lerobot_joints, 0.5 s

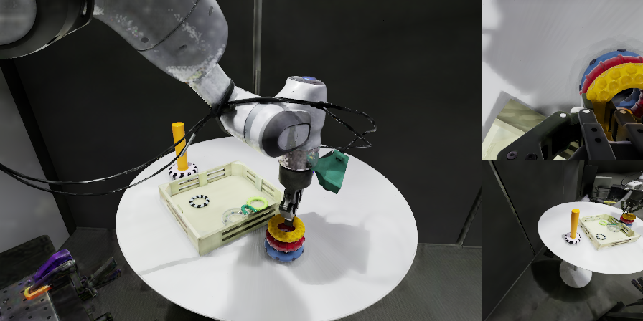R joints -34 41 20 -99 -16 138 -116, 645 -184 70, 2 2 -100, -94 -35 -2, 16. Camera 187 -489 531, 60 64 -48, 72 -69 0
{"j1.pos": -33.6, "j2.pos": 41.0, "j3.pos": 19.6, "j4.pos": -98.7, "j5.pos": -16.0, "j6.pos": 137.6, "j7.pos": -116.3, "grip.pos": 18}

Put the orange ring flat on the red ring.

{"j1.pos": -33.7, "j2.pos": 40.9, "j3.pos": 19.6, "j4.pos": -98.6, "j5.pos": -15.8, "j6.pos": 136.9, "j7.pos": -116.5, "grip.pos": 53}
